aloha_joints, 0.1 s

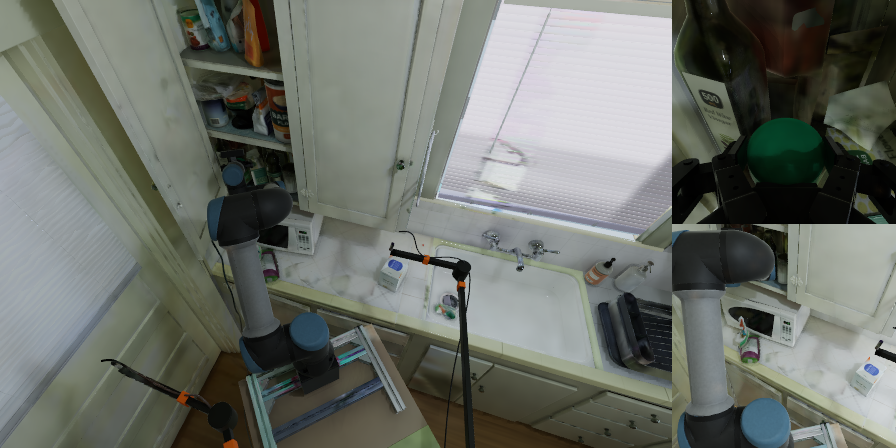R joints -187 -50 86 -187 -94 2, 864 13 483, 86 -17 -49, -20 -98 0, 63. Camera -411 96 1433, 60 -27 -75, -41 -91 0
[-3.263, -0.873, 1.494, -3.257, -1.639, 0.041, 0.75]

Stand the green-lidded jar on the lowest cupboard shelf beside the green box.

[-3.265, -0.870, 1.490, -3.256, -1.637, 0.039, 0.93]
